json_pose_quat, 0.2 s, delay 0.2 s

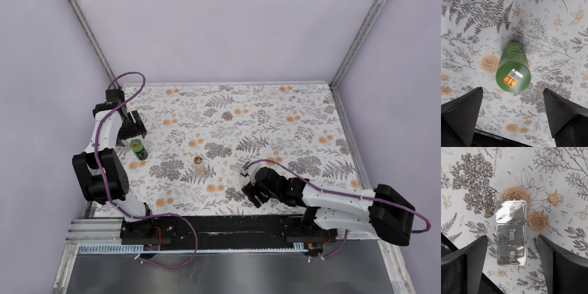R 132 -107 40, 40 48 -78, 76 -65 -1, 65. L 327 382 142, 32 17 -93, 46 -89 0, 78. Camera -196 25 966, 51 0 -86, -1 -100 -1
{"right": {"position": [0.132, -0.107, 0.040], "rotation": [0.140, -0.858, -0.394, -0.298], "gripper": 0.065}, "left": {"position": [0.327, 0.382, 0.142], "rotation": [0.045, -0.955, -0.231, -0.179], "gripper": 0.078}}

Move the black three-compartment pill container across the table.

{"right": {"position": [0.136, -0.105, 0.030], "rotation": [0.141, -0.858, -0.389, -0.304], "gripper": 0.054}, "left": {"rotation": [0.045, -0.956, -0.230, -0.178]}}
